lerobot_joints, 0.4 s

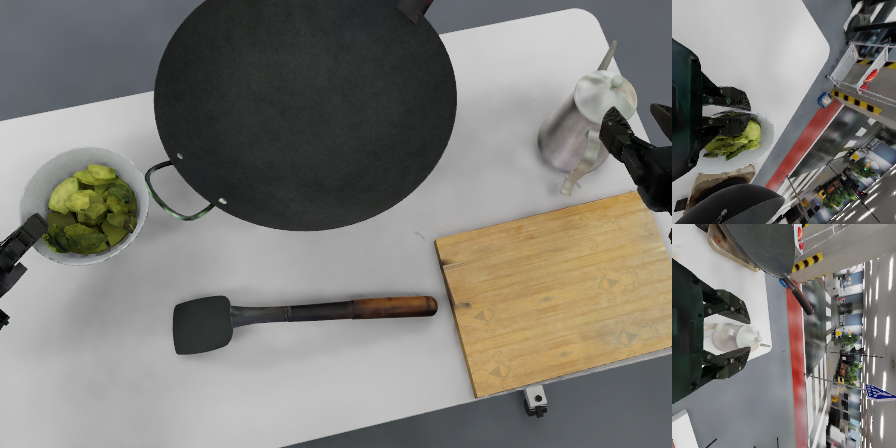R joints -7 -35 -25 -114 -40 65 -4, 559 -493 230, 86 -13 -50, -15 -99 0, 47. L joints -25 24 5 -82 70 58 24, 625 295 94, 71 -22 -67, 22 -83 51, 7. Camera 221 -42 998, 33 -7 -94, -21 -98 0
{"right_j1.pos": -7.1, "right_j2.pos": -34.5, "right_j3.pos": -25.1, "right_j4.pos": -113.8, "right_j5.pos": -40.4, "right_j6.pos": 64.9, "right_j7.pos": -4.2, "right_grip.pos": 49, "left_j1.pos": -25.4, "left_j2.pos": 24.1, "left_j3.pos": 5.4, "left_j4.pos": -82.4, "left_j5.pos": 70.0, "left_j6.pos": 58.0, "left_j7.pos": 24.1, "left_grip.pos": 8}

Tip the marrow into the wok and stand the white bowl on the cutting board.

{"right_j1.pos": -7.1, "right_j2.pos": -34.5, "right_j3.pos": -25.1, "right_j4.pos": -113.8, "right_j5.pos": -40.4, "right_j6.pos": 64.9, "right_j7.pos": -4.2, "right_grip.pos": 51, "left_j1.pos": -32.9, "left_j2.pos": 26.7, "left_j3.pos": 7.4, "left_j4.pos": -81.1, "left_j5.pos": 75.4, "left_j6.pos": 66.5, "left_j7.pos": 29.5, "left_grip.pos": 0}
